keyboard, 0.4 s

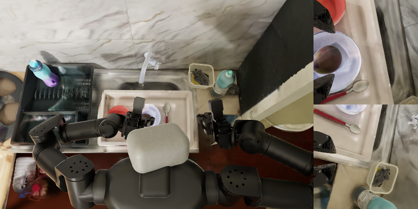R 209 1026 283, -14 82 55, 97 0 24, 21. L -85 1127 312, 12 86 50, 97 1 -25, 85. Camera 1215, -1 95 31, 100 1 0

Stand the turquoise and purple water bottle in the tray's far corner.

R> z2 L> a55 r6 w17 i3 q5
